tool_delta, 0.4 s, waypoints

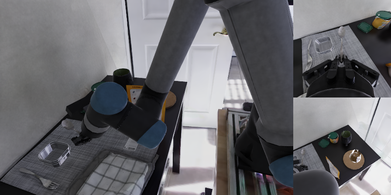R -226 462 486, -46 80 39, 65 0 76, 13. Camera 536, -3 54 84, 100 6 0

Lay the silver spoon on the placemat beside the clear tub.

R498493536500500500487
